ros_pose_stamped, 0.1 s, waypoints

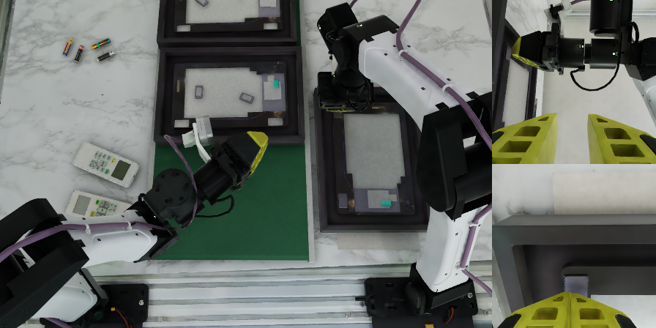R 375 -178 42, 2 -1 -100, -3 -100 1, 0. L 259 -18 166, 63 -78 -2, 1 -2 100, 19. Camera -1 -2 856, 30 2 -95, -2 -100 -3
right_pose: {position: {x: 0.3747, y: -0.1781, z: 0.0424}, orientation: {x: 1.000, y: -0.014, z: 0.010, w: 0.003}}
right_gripper: {position: 0.0000}
left_pose: {position: {x: 0.2590, y: -0.0180, z: 0.1656}, orientation: {x: 0.676, y: 0.236, z: 0.236, w: 0.657}}
left_gripper: {position: 0.0195}

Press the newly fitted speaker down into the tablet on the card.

right_pose: {position: {x: 0.3767, y: -0.1813, z: 0.0351}, orientation: {x: 1.000, y: -0.011, z: 0.020, w: -0.001}}
left_pose: {position: {x: 0.2587, y: -0.0184, z: 0.1660}, orientation: {x: 0.677, y: 0.237, z: 0.236, w: 0.655}}
left_gripper: {position: 0.0200}
